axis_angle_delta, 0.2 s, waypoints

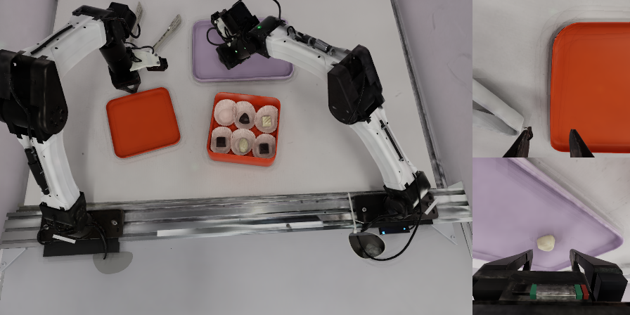R 473 3 47, 44 32 -84, -59 81 0, 51. L 377 280 62, 0 0 -100, -97 -23 0, 32. Camera -151 18 890, 34 -2 -94, -6 -100 0

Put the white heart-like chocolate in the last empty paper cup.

right position: 1.0 -0.1 1.2; rotation: 0.54 -0.79 -0.28 2.2; gripper: 5.2
left position: 0.0 0.0 0.0; gripper: 3.1
